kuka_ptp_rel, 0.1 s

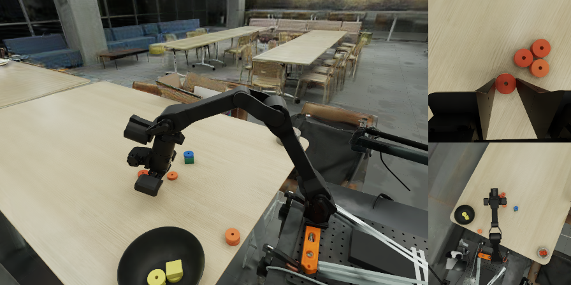R joints 8 122 100 -48 0 0, 484 64 28, 33 4 -94, 13 -99 0, 31. Camera 159 538 515, 23 -82 -52, -96 -27 0

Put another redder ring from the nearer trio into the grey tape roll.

PTP_REL {A1 -1.58, A2 -3.12, A3 -0.07, A4 -3.94, A5 0.52, A6 1.56}
GRIP(0.0)
